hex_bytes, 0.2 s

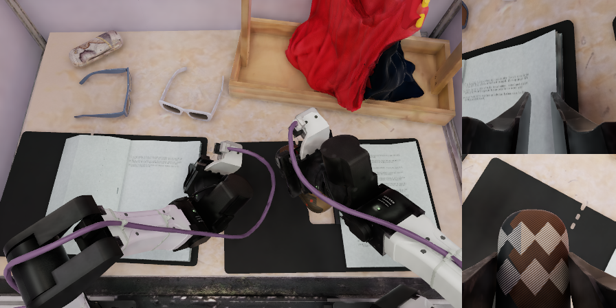R 116 694 293, -41 57 71, 87 0 50, 61. L -103 782 324, -18 37 91, 86 52 -4, 19. Camera 841, -3 91 42, 100 3 0

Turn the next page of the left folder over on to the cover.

800800800800800800C507C682481C800800800C9C
